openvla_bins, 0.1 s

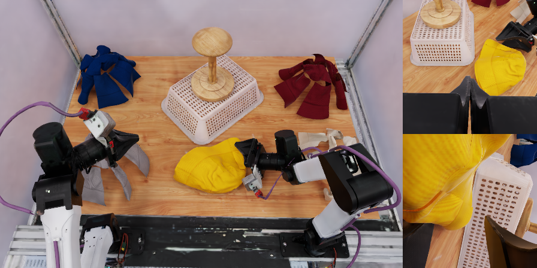R 135 60 1022, -84 0 54, -42 -62 -66, 62. L -172 10 758, 76 -47 46, 64 66 -39, 0. Camera 951, -2 -51 -86

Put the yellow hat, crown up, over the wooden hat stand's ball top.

128 128 128 128 128 128 183 128 128 128 128 128 128 0
